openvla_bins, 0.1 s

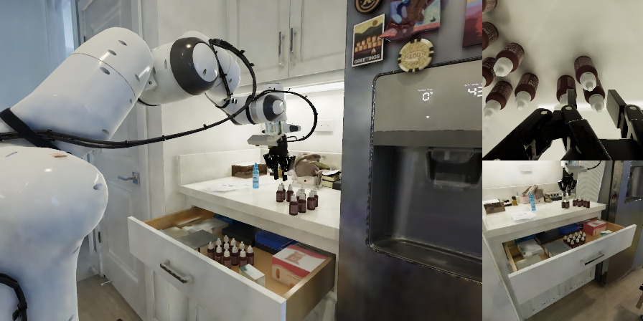R 153 64 977, 12 97 22, -68 -8 73, 36. Camera 278, 0 -99 -12

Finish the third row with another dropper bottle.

128 128 128 128 128 128 105
